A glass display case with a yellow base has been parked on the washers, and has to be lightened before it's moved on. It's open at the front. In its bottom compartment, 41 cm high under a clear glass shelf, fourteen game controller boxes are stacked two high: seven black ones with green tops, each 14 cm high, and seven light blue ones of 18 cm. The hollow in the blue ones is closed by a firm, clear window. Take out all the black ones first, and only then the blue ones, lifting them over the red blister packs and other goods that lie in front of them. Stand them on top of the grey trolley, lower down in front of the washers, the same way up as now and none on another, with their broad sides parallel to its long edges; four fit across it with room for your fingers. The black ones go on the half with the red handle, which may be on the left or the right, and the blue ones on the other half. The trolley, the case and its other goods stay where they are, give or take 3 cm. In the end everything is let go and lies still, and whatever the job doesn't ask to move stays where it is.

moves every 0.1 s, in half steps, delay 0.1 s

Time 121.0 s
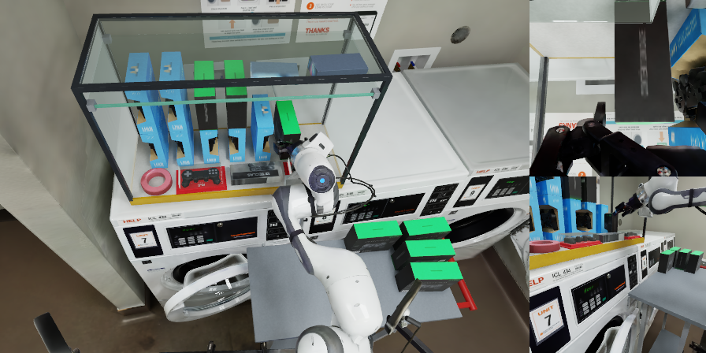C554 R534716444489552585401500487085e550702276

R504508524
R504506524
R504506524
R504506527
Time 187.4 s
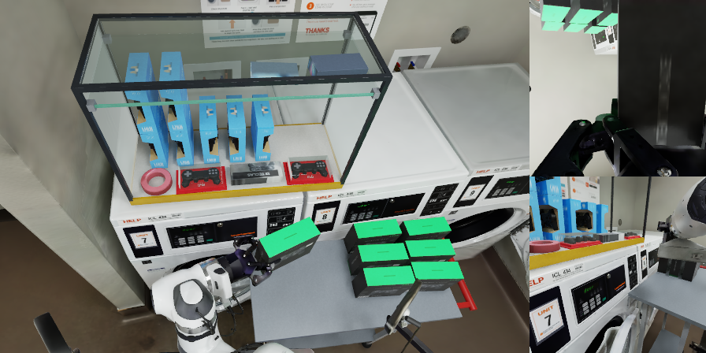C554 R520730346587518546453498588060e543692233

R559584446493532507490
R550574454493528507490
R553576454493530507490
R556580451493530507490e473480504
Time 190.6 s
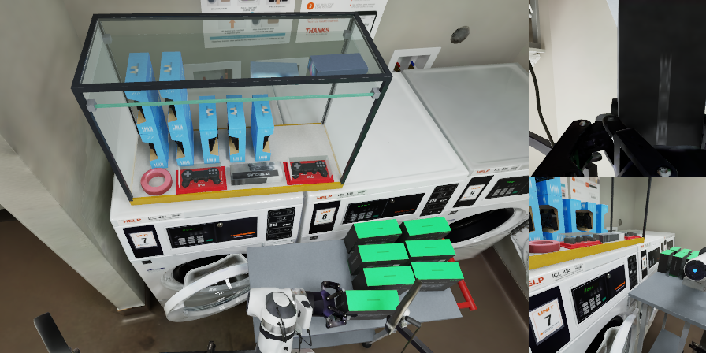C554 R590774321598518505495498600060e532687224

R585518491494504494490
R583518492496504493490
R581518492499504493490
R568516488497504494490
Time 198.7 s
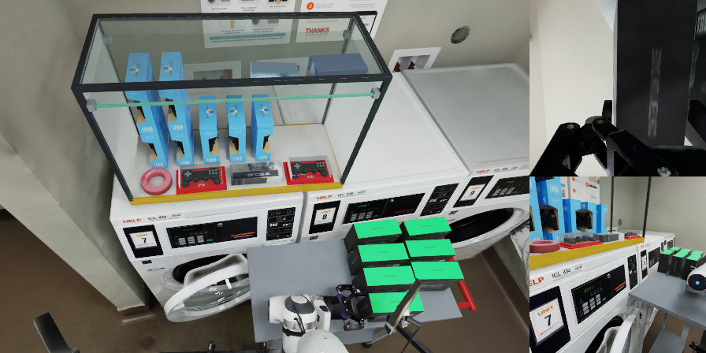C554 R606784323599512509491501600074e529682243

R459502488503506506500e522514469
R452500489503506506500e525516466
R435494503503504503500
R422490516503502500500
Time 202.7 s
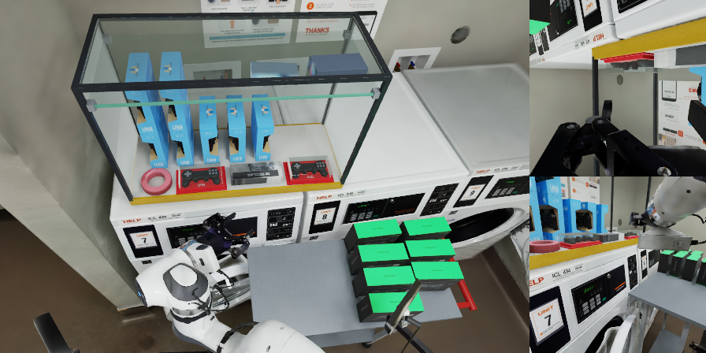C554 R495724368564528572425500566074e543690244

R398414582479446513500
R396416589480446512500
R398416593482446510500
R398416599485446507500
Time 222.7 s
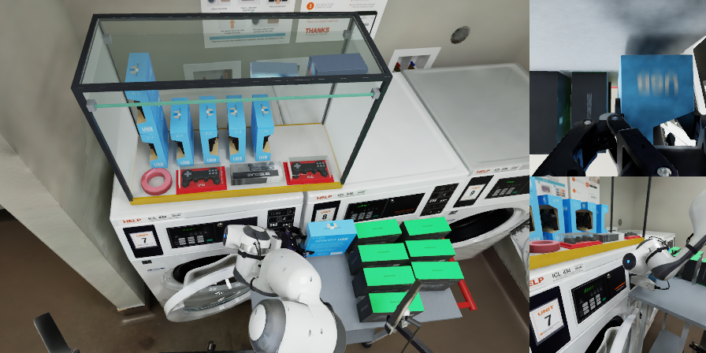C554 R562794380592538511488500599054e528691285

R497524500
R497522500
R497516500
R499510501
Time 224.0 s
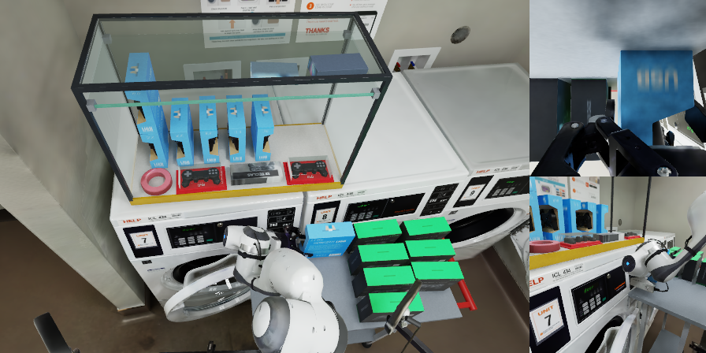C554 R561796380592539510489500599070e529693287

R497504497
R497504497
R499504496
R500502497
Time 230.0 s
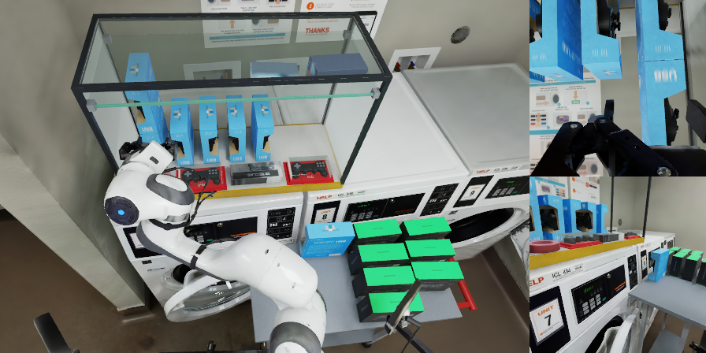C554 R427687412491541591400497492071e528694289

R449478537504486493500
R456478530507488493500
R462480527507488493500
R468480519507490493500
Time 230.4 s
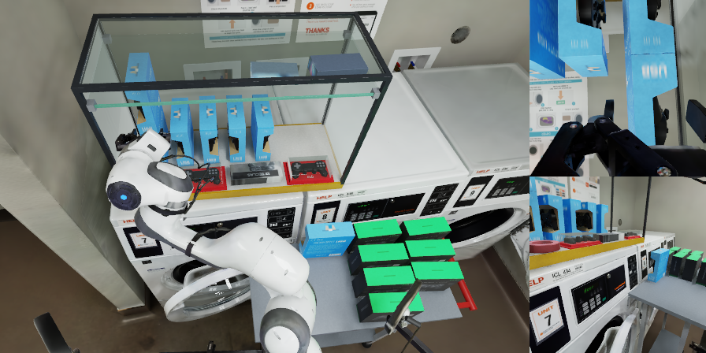C554 R422687419486541590401496487071e524695295

R472482514507492493500
R473482510507492493500
R473482510507492493500
R473482510507492493500
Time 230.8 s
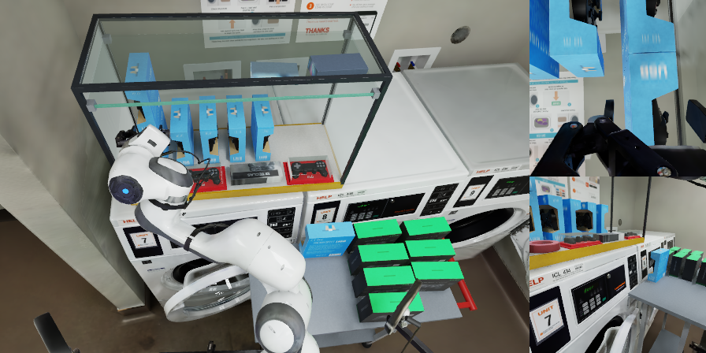C554 R421687423485542590401497485071e522696297

R475482512507492493500
R475482509507492493500
R477480503507492493500
R477478497507494493500
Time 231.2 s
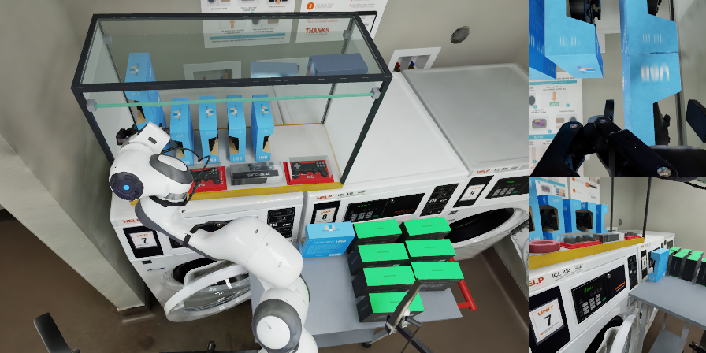C554 R420688426485542590401497485071e520697298

R479476493508494494500
R479476493508494494500
R480476492507494496500
R480478492506494494500
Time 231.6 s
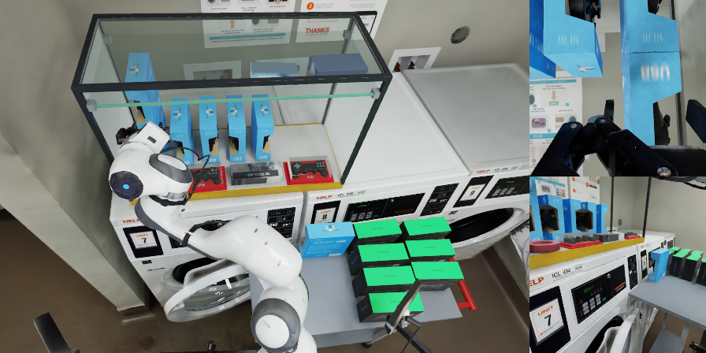C554 R420688426485541590401497485071e520697299

R483480492506494494500
R489484494504496496500
R496490496
R500494497
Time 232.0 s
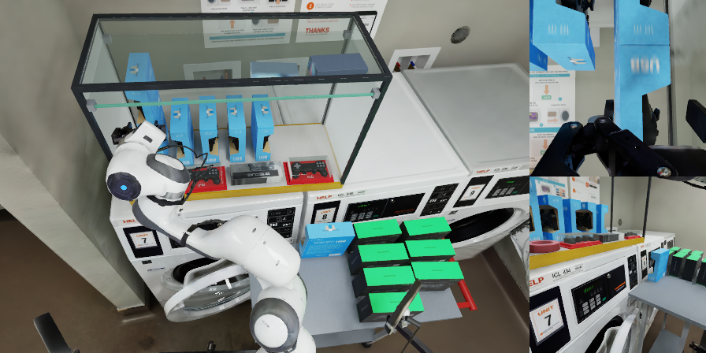C554 R417686425483540590402499482071e519697299

R503498497
hold
R504502499
R504502499
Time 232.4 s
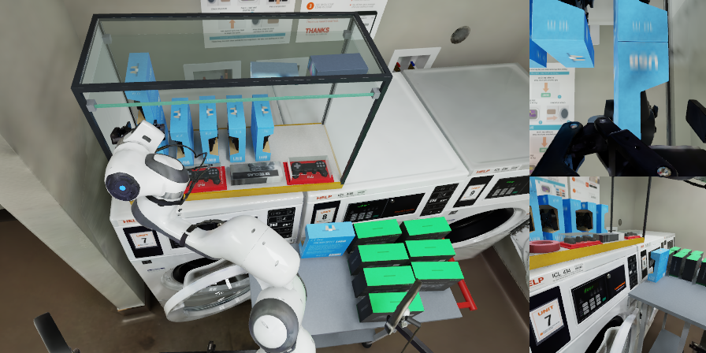C554 R417685425483539591402500482071e519696299

R504502499
R504502499
hold
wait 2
R499504499
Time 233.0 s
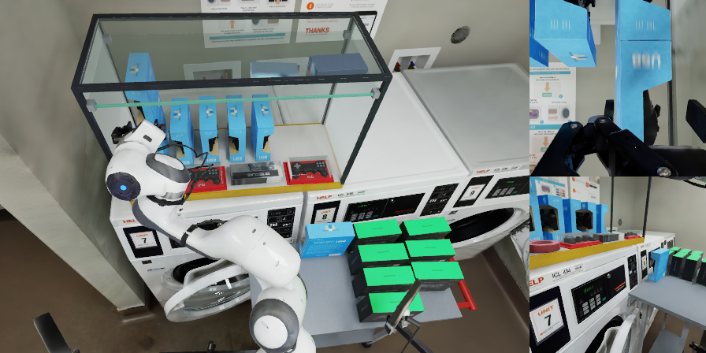C554 R417685425483539591402500482071e519696299

R499504499
R496512504500500500514
R494518511500500500515
R493522518500500500514
R492520526
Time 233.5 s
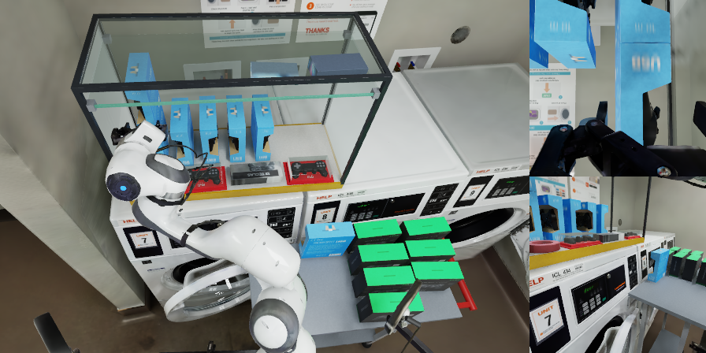C554 R417686425484539590402500482084e519696299

R490516527
R488512527
R486506528
R486502531
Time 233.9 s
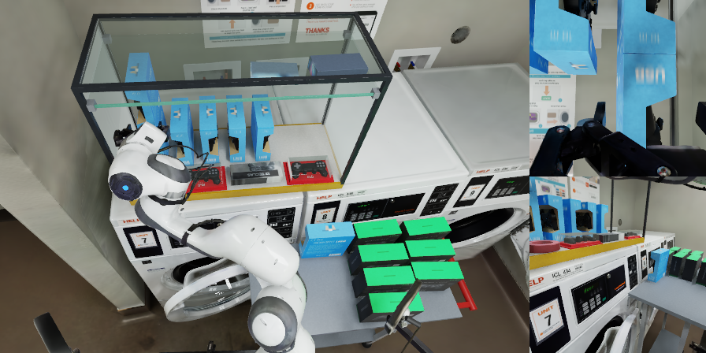C554 R417689428484540590402502482085e518697299

R488502533
R488502533500502506500
R488504535
R486504537500504506500
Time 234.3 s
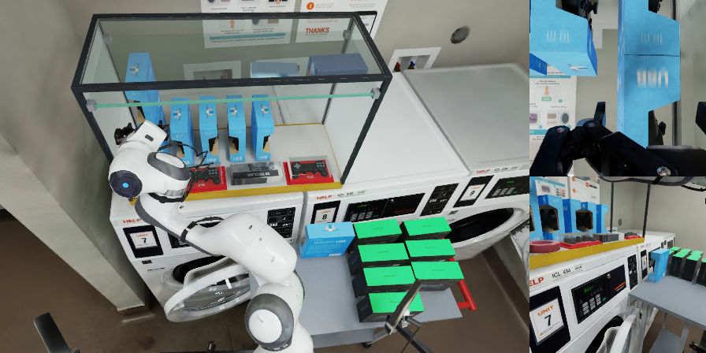C554 R417690430485540591402502483085e517697301

R486506540
R485508538500504506500
R485506536500504506500
R486506534500504506500
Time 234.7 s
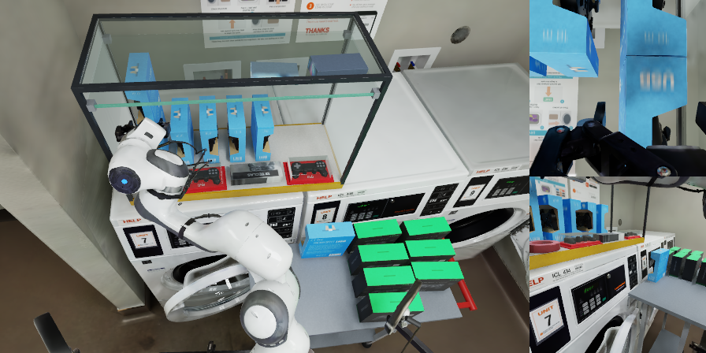C554 R417691434486539591401503484085e514698303

R488506533500504506500
R488506530499504507500
R489508528499504507500
R489508528499506507500
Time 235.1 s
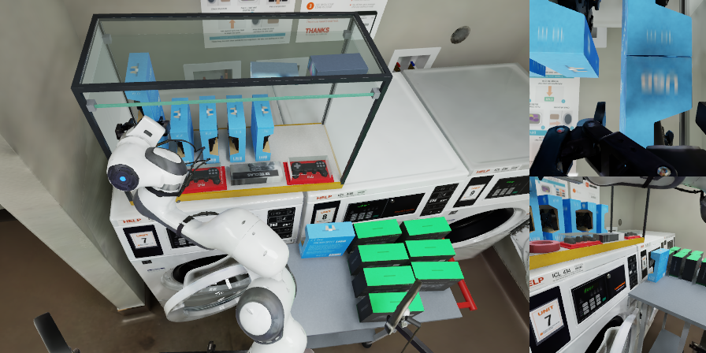C554 R416692436488539591401503485085e512699304

R490506524499504507486
R490506518499504507486
R490504516499504507486
R492504514499504507500
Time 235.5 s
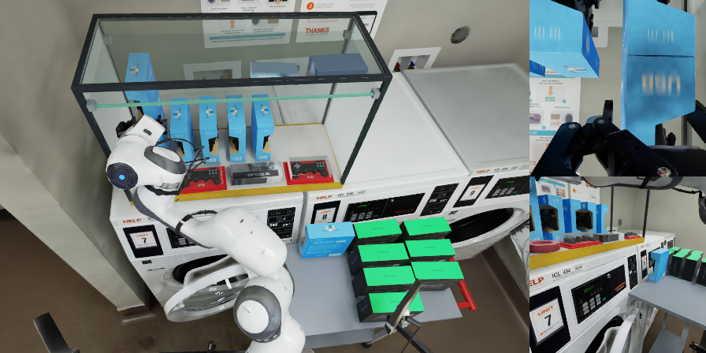C554 R416692438488539591401503486072e511699305

R492504514499504507500
R490506513497502506500
R493506510
R496504507
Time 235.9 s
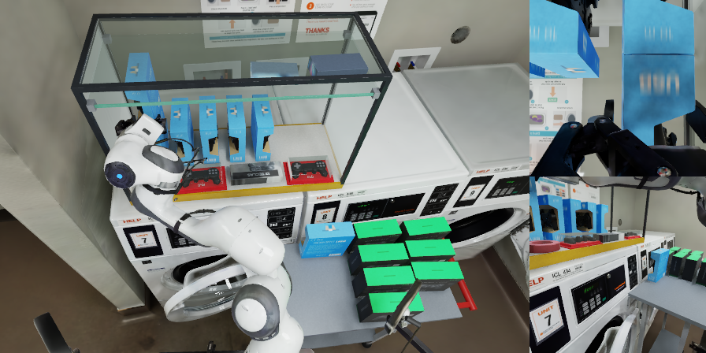C554 R415693439489539592401501488071e510700306

R499502504
hold
R501498496
R500496494501498499460
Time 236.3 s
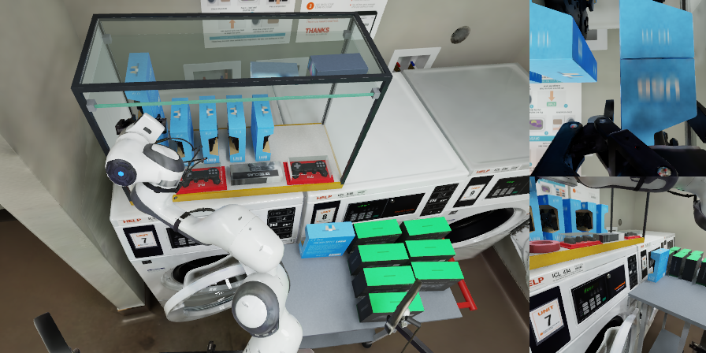C554 R415694440489540591401499488071e509701307

R500496494501498499460
R500496494501498499460
R501498496501498499460
R501498496501498499460
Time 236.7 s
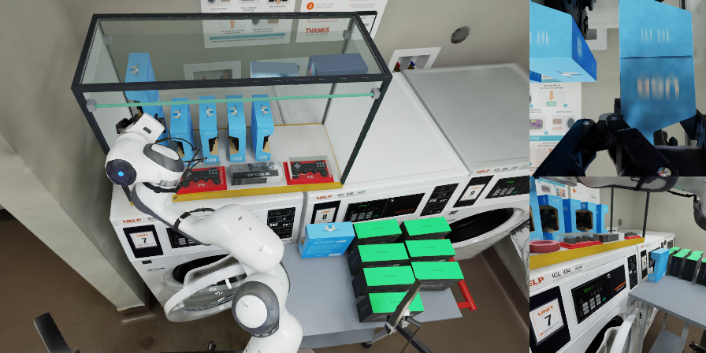C554 R415693440489539591401499488055e509701307

R501498496501500499460
R501498496501500499460
R501498496
R503498497
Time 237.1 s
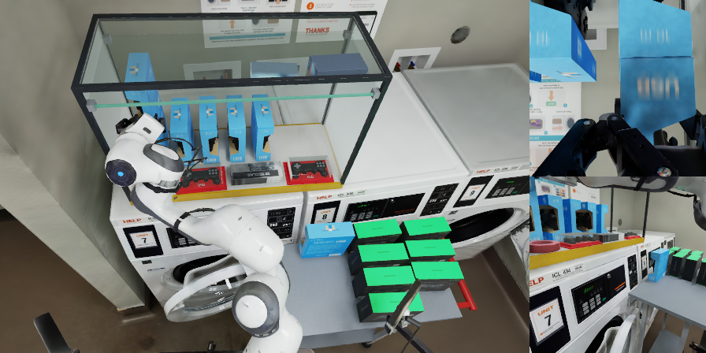C554 R415693440488539591401499488055e510701307

R503498497
hold
hold
hold
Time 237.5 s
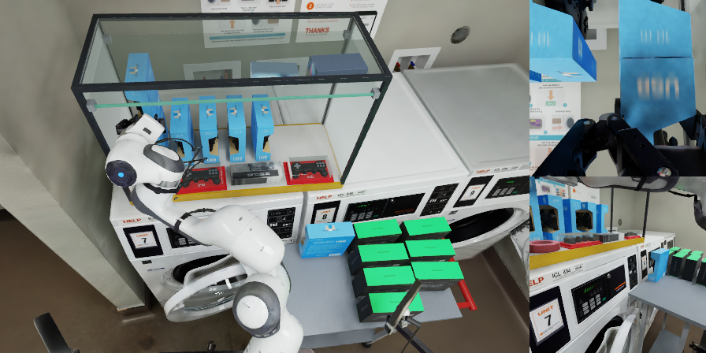C554 R415693440488539591401500487055e510701307

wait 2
R503488497
R503478494
R507474476500498500490
R511472460
R518478442
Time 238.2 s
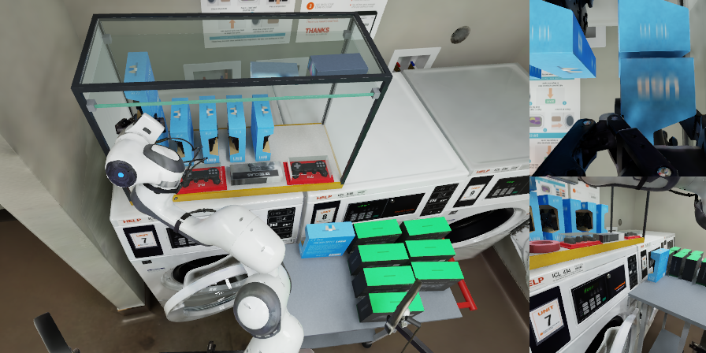C554 R415691438488538591401499487055e511701306

R521488431497498497490
R522498423
R522506418
R522510412493502501490
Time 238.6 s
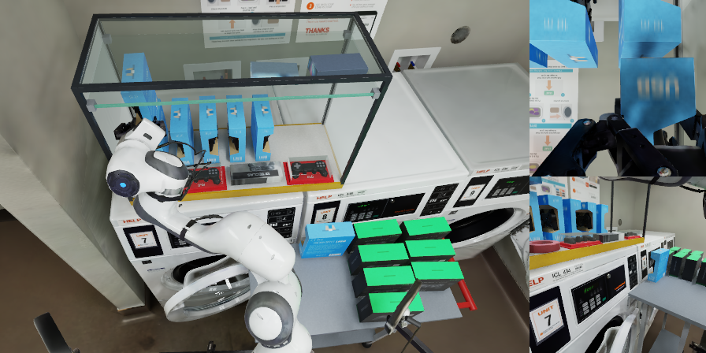C554 R417687430485537592401502484055e517698301

R522512409494504503490
R523514405493508504490
R526516402493512504490
R525516412493512504490e530470435
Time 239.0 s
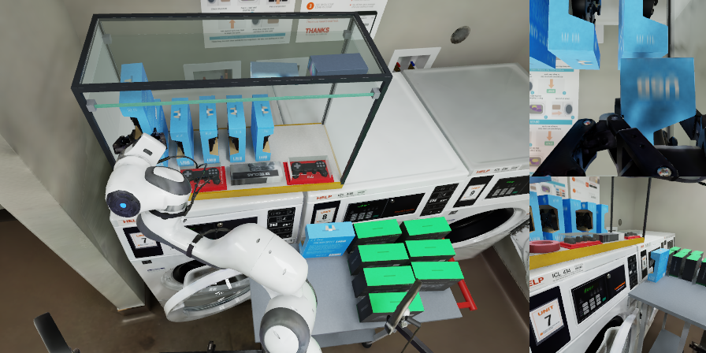C554 R420687417485536592401502483055e525695293

R527520412493516504490e523470433
R532524413493522504490
R536526409493528504490
R528522435493522504490
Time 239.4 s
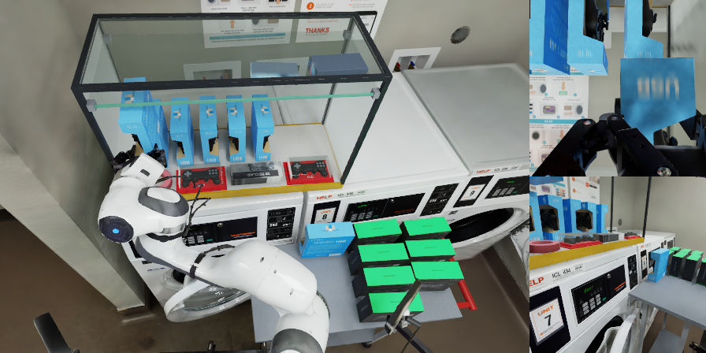C554 R423689403490537593401502489055e530692285

R533528440494526506490
R543536444494532506490
R549540444494536506490
R556544443494538506490
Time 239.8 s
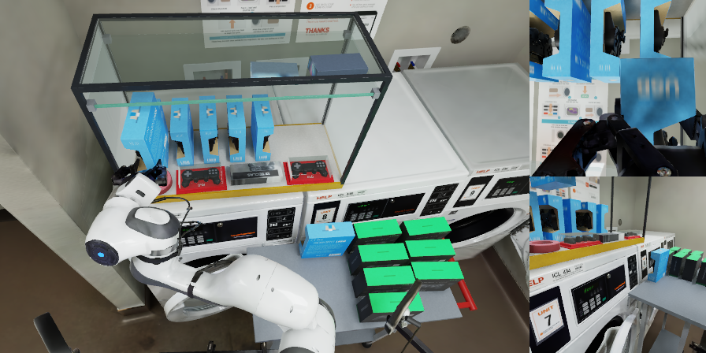C554 R427693393501537593400502500055e532690278

R562546443494538506490
R567550443497540506490
R556540457497532506490
R558540458497530506490
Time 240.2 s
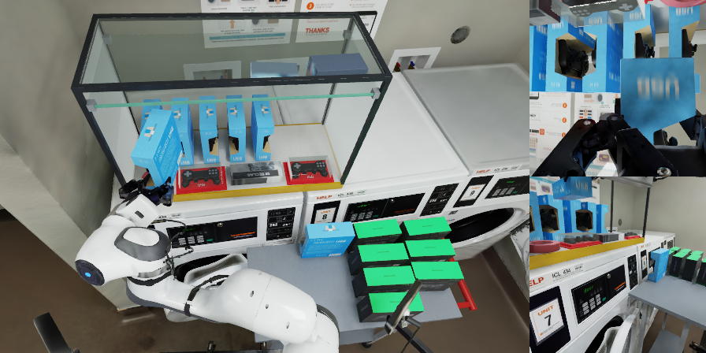C554 R435699385516536592401502516055e533688273

R562542457496530507490
R570548451496532507490
R559540457496528507490
R563542456496528507490e508496472
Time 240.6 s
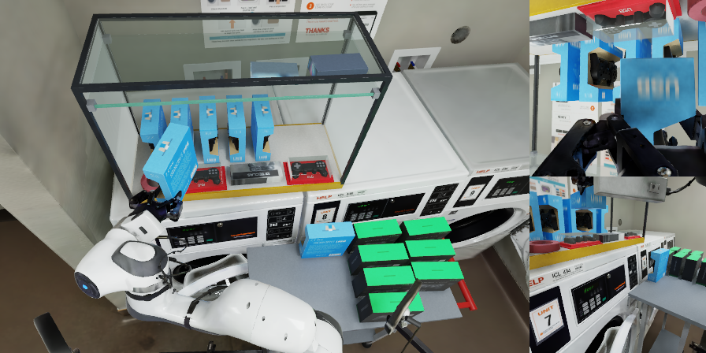C554 R443706379528536589404502529055e534687269

R567544454496528507490
R574548450496530507490
R565540457496526507490
R565542457496526507490
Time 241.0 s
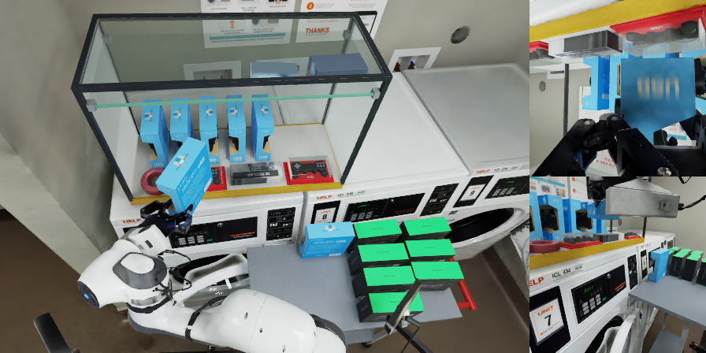C554 R452713373539535585409503540055e535687265

R567544454494526509490
R576548448496528510490
R566540456496524510490
R567542454496524510490
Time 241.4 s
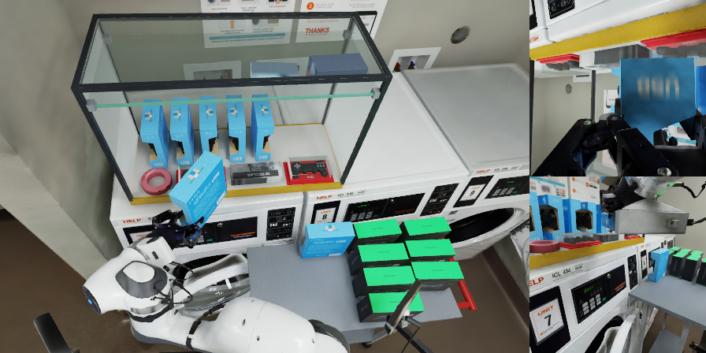C554 R461719368549535580414503551055e535686262

R572546453494526511490
R580552450494528511490
R567542457494524511490
R569544455494522511490
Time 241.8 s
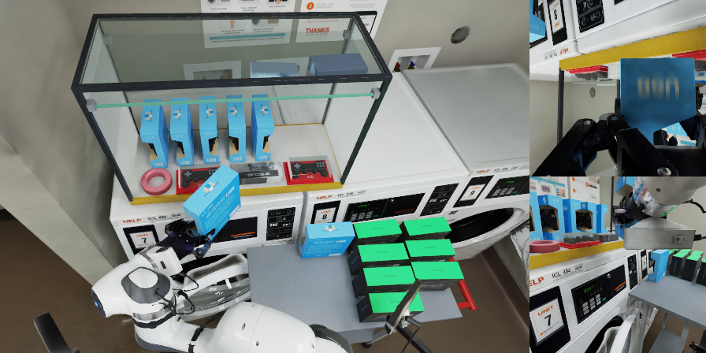C554 R470726363558535574421503561055e536687260

R572546453494524511490
R580552450494528511490e532518478
R567542457496524513490e531516480
R569544458496524513490
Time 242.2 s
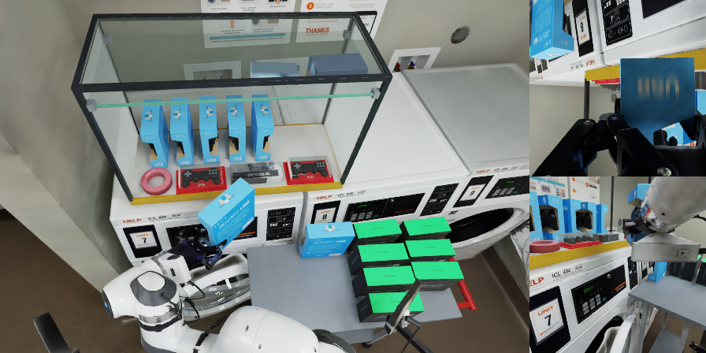C554 R479734358565536567427503569055e538687258

R572544455496524513490
R577552453494528511490
R566544458494524511490
R569548461496524513490
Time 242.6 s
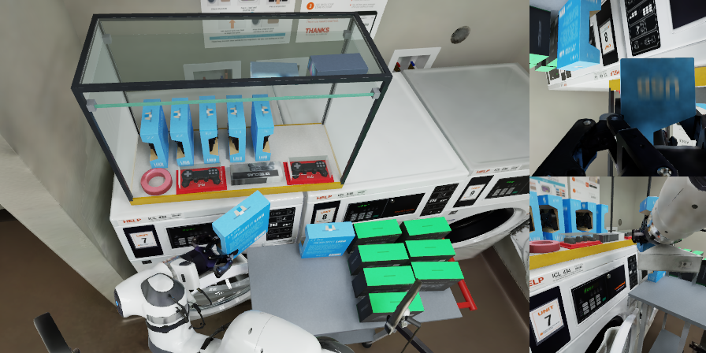C554 R488740354571537560435502576055e539688255

R570552463496526513490
R579558460496528513490
R566548464496524513490
R569550467496524513490
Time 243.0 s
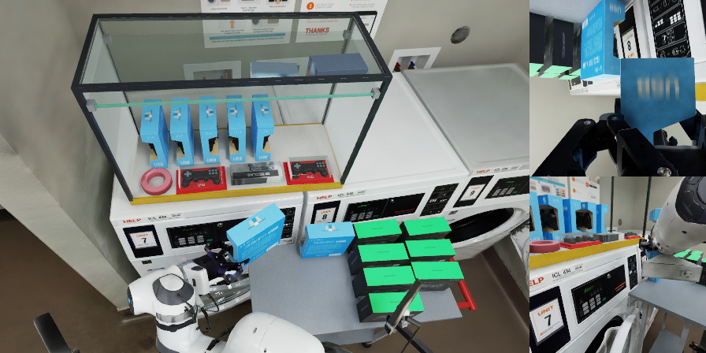C554 R498748351577538552443501582055e541688253

R572552467497524511490
R580556467497528511490
R566546470497524511490e524518484
R568546477499522510490e522516486
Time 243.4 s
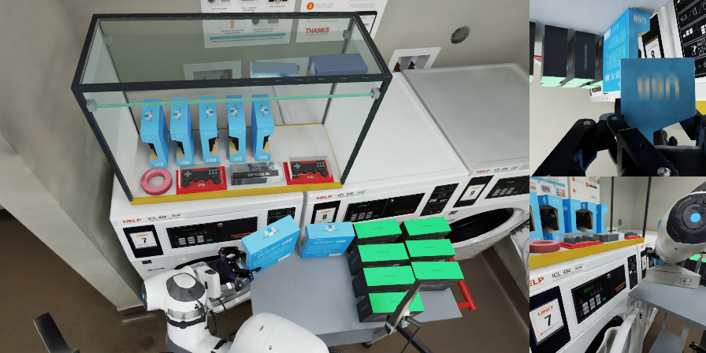C554 R508756348581540543452502588055e542689251

R568546482499522510490
R575554487500524508490
R561542492501520507490
R562542499503518506490
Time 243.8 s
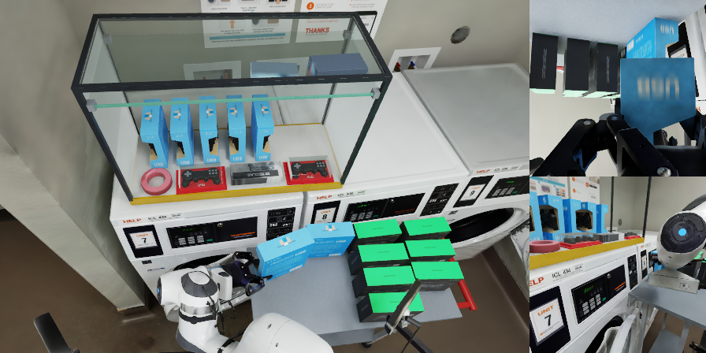C554 R518763345584542534462502592055e543690249

R565540505503518503490
R575546509504520501490
R564538506503518500490
R567536512503518497490
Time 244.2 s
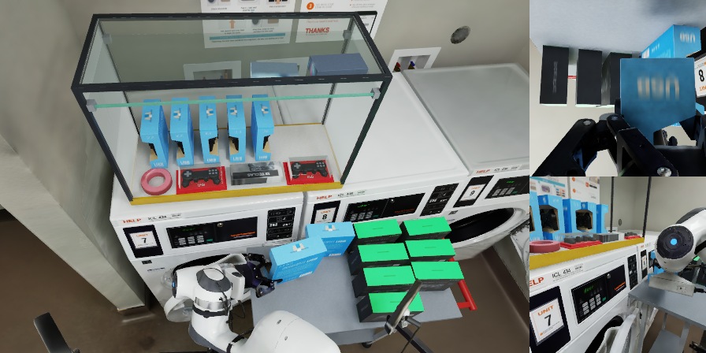C554 R528771345586544527469501595055e544691248

R569534521503518494490
R579536528504520493490
R570526526503518494490
R572522532504518493490
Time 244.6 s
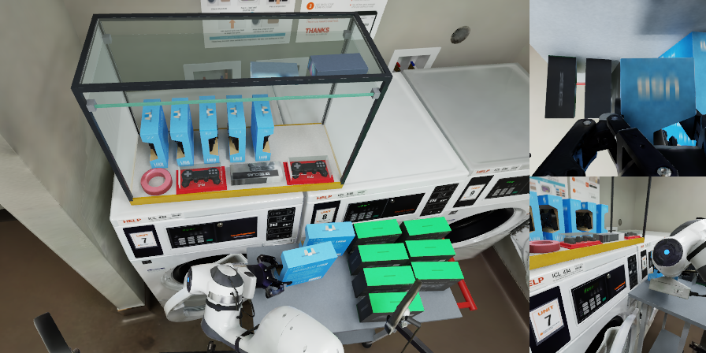C554 R537778346587544521476501597055e543690250

R574522539504518493490e442466547
R575524543506518491490e440466556
R575522546504516490490
R570516546504514487490
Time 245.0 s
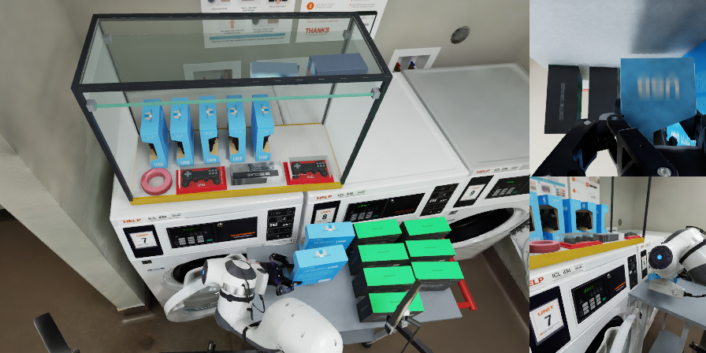C554 R547785349588545515482502598055e539687253

R558508543506512489490
R550504541506510489490
R541498535507508490490
R537496531506506491490
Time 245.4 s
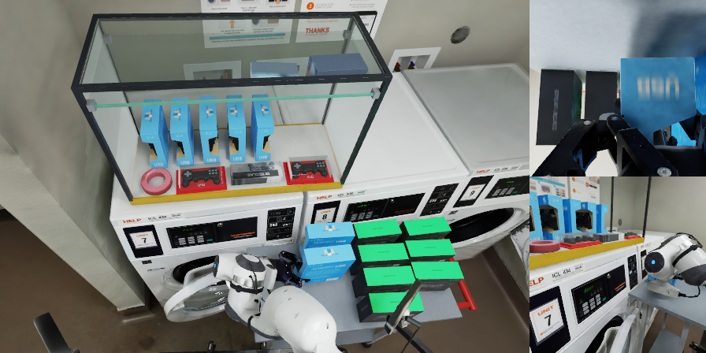C554 R555790353590543512486502599055e534685260

R530494527506506491490
R526490522506506494490
R521490521506506494490
R521488521506504494490
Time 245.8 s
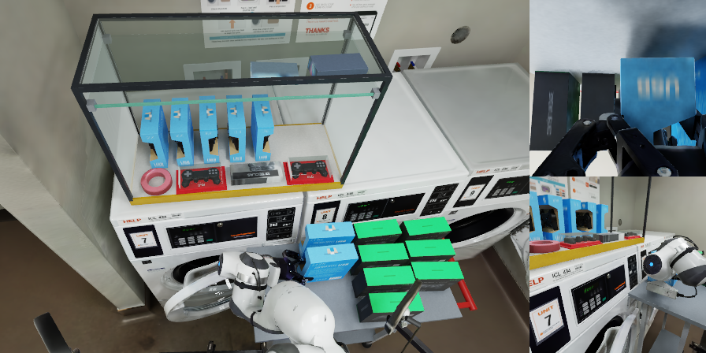C554 R558792354590542511487503599055e533685263

R524490521506504494490
R526492520507504493490
R523490520507506493490
R519486518506506494490
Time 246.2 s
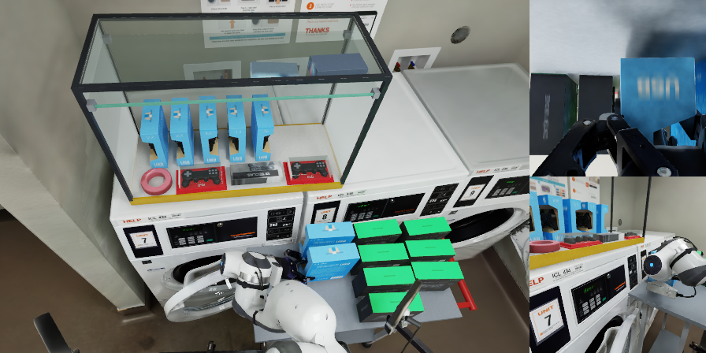C554 R560794355590542511486502599055e533686264

R514482517506504494490
R511480517506504494490
R511480514504504493490
R511480514504504493490
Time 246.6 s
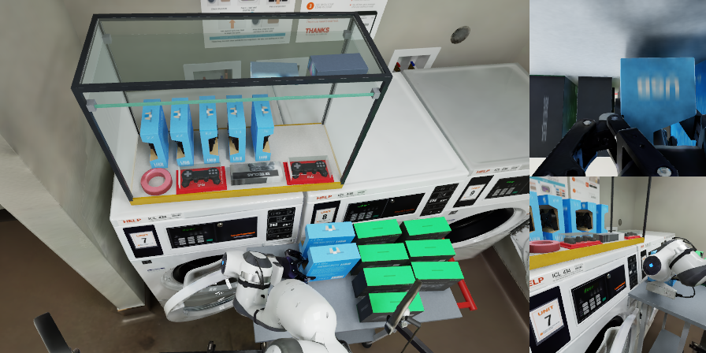C554 R561794356590542511487502599055e533686265

R511482511504504493490
R507486507503504494490
R503492500
R501496496
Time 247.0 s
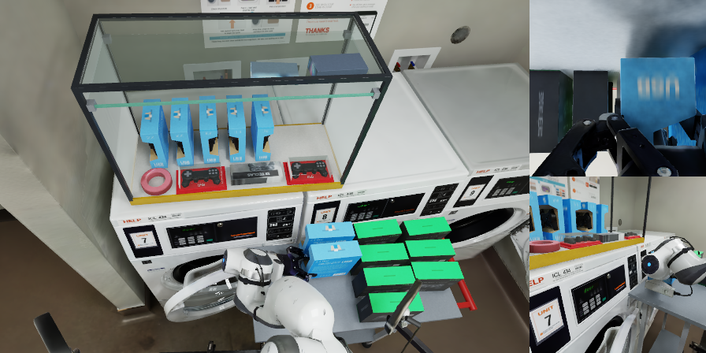C554 R562792358591539511488500599055e532685266

R499500493
R500504492
R499506493
R499506493
